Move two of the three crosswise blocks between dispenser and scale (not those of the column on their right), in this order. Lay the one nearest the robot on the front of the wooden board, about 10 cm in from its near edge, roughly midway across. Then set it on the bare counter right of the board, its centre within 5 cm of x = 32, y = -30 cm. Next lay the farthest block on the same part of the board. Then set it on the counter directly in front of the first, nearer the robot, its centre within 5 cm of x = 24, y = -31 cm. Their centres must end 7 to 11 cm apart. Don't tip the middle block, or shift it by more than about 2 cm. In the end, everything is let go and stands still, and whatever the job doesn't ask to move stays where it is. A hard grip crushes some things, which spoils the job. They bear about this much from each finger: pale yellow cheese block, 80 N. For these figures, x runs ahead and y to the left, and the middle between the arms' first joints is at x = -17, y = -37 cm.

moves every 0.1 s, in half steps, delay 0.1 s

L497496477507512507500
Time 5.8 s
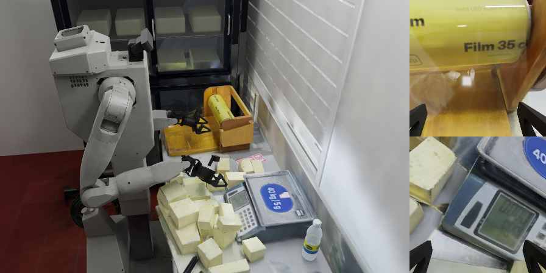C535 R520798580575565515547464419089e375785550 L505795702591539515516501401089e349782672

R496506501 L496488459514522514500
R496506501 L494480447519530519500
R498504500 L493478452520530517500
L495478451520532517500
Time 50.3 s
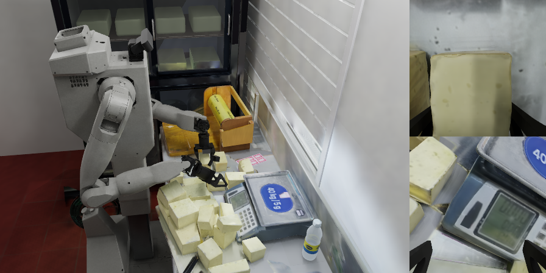C535 R520798580575565515547464419089e375785550 L499820649503597474401499486068e408779723

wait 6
L500478500
L500454500
L504422501500498500506
L507402505500498498506
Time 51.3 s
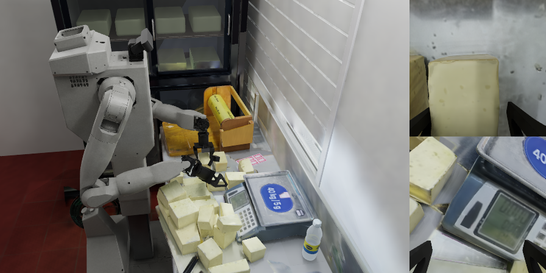C535 R520798580575565515547464419089e375785550 L498816648501597474401498487069e410778724

L509390507501500496520
L507388507501500496517
L507430507501498496510
L507474505e517482519
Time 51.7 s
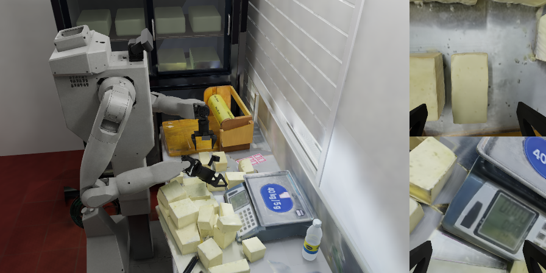C535 R520798580575565515547464419089e375785550 L499796648502596474401499487088e417774729

Le504492511
L493506503
hold
hold
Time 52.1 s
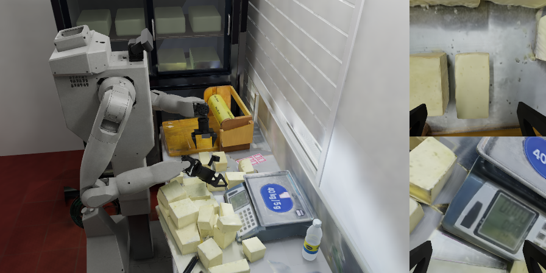C535 R520798580575565515547464419089e375785550 L499795648503597474401500487089e419772731

hold
hold
hold
hold
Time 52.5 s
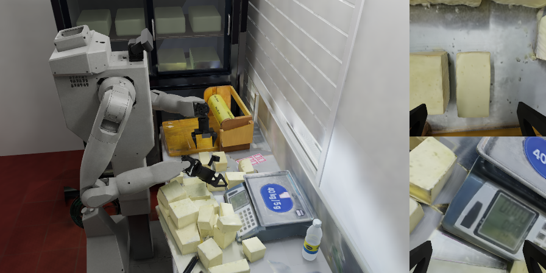C535 R520798580575565515547464419089e375785550 L499794649503597474401500486089e419772731

hold
hold
hold
hold
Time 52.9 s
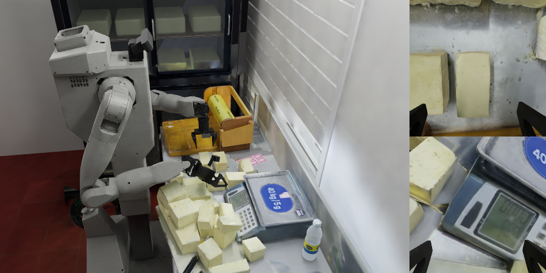C535 R520798580575565515547464419089e375785550 L499794649503597474401500486089e419772731

hold
hold
hold
hold
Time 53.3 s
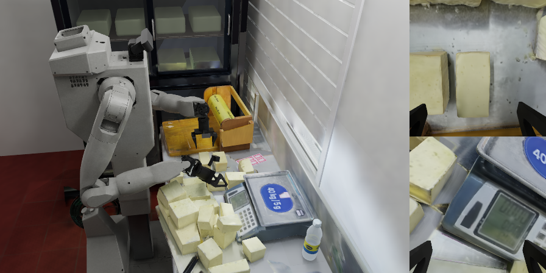C535 R520798580575565515547464419089e375785550 L499794649503597474401500486089e419772731

done
